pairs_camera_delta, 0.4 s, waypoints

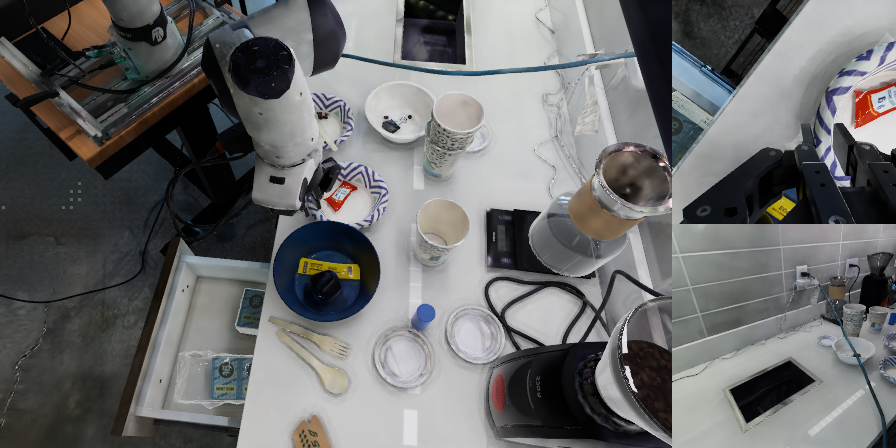R -46 -32 757, 8 39 92, 82 -54 16, 21. Camera 723, 0 -46 -89

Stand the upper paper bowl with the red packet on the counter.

position x=+9 y=+3 z=+5 rotation rx=-0.1 ry=+1.4 rz=-0.1 grip=+1
